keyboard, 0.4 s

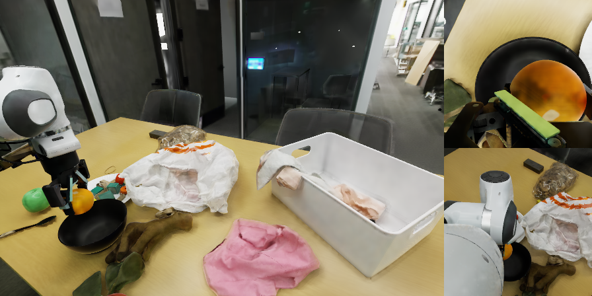R -409 390 448, 1 100 -7, -8 7 99, 73. Camera 510, -3 47 88, 100 5 0

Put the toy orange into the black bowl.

> a1 s7 x40
